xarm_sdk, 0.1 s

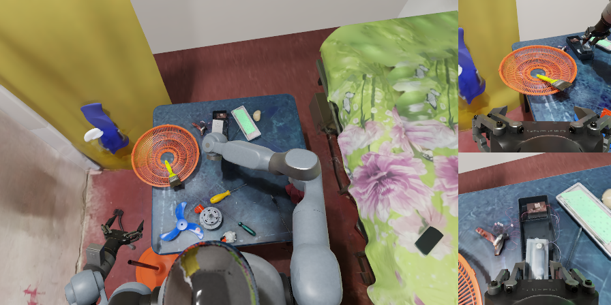R 669 -26 82, 53 -4 -85, -19 -98 -8, 38. L 296 331 228, 77 -22 -60, -29 -96 -3, 103. Camera 55 -35 1287, 40 -3 -92, -11 -99 -2
right.set_servo_cartesian([669.2, -25.6, 82.0, -174.7, -31.8, -13.8])
right.set_gripper_position(315)
left.set_servo_cartesian([296.4, 331.0, 227.9, -177.1, -53.4, -19.2])
left.set_gripper_position(850)

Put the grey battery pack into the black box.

right.set_servo_cartesian([722.9, -38.5, 85.8, -175.5, -34.2, -7.5])
right.set_gripper_position(0)
